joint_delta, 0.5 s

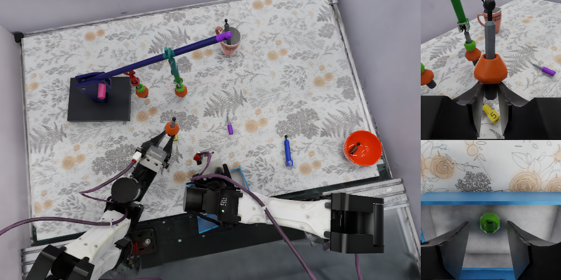R joints 74 98 60 -40 22 62, 123 -3 31, 42 8 -90, 18 -98 -1, 50. L joints -34 79 10 70 6 7, 292 95 141, 77 -64 3, -63 -77 -13, 18. Camera 116 9 883, 18 -3 -98, -18 -98 0

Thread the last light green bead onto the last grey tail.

R500502490508500500501 L500500500500500500482
